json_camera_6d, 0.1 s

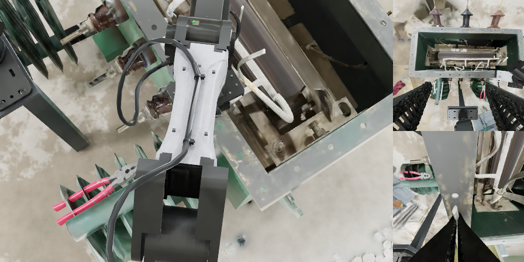R 20 -34 1016, 7 32 94, 89 -44 9, 4. L -138 -367 792, 40 -5 91, 53 83 -18, 94. Camera 1862, 0 -19 -98
{"right": {"position": [0.020, -0.034, 1.016], "rotation": [-0.444, -0.836, 0.321, 0.893, -0.442, 0.085], "gripper": 0.004}, "left": {"position": [-0.138, -0.367, 0.792], "rotation": [0.745, -0.563, -0.359, 0.534, 0.825, -0.185], "gripper": 0.094}}

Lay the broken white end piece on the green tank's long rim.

{"right": {"position": [0.020, -0.039, 1.014], "rotation": [-0.443, -0.836, 0.323, 0.896, -0.429, 0.119], "gripper": 0.000}, "left": {"position": [-0.138, -0.367, 0.791], "rotation": [0.745, -0.562, -0.360, 0.534, 0.825, -0.185], "gripper": 0.094}}
